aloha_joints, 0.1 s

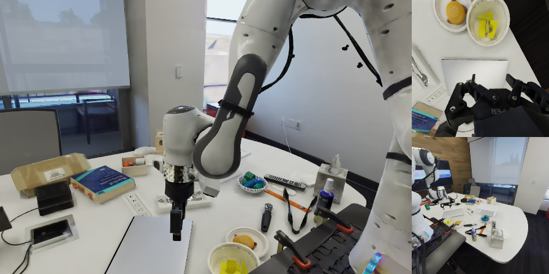R joints 17 28 14 -136 -22 162 -1, 401 281 163, -1 0 -100, -77 63 1, 88. Camera -93 583 650, 74 -57 -34, -60 -80 4
[0.292, 0.481, 0.252, -2.379, -0.389, 2.832, -0.012, 1.00]

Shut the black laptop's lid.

done
